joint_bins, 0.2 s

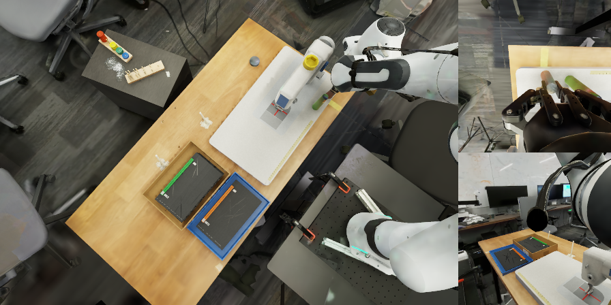R joints -32 27 -10 -124 7 150 -50, 413 -375 111, -2 0 -100, -5 100 0, 25. Camera 454 226 1007, 12 -14 -98, -76 -65 0

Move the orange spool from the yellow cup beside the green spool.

128 128 128 128 128 128 128 1
